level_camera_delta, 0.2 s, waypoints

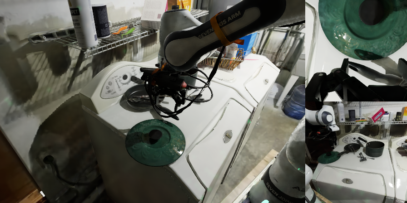R 58 421 551, -2 100 -1, -89 -1 45, 76. Camera 541, 1 58 81, 100 -1 0

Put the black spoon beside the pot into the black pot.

R524503532500527501501
